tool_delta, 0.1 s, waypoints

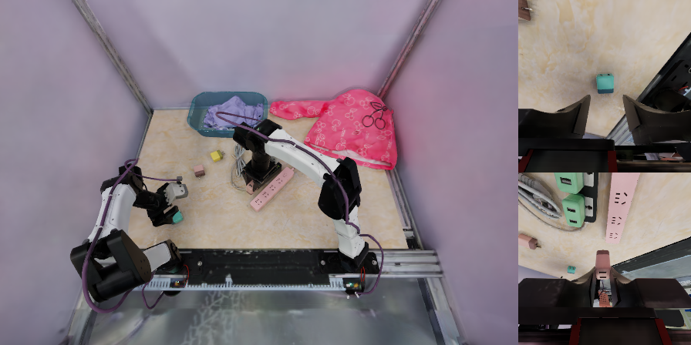R -46 713 351, -8 100 -3, 77 4 -64, 27. L -361 782 275, 36 92 14, 45 -3 -89, 65. Camera 856, -3 87 49, 100 3 0

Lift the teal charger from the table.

R507513532495507506486 L491494502504495499501
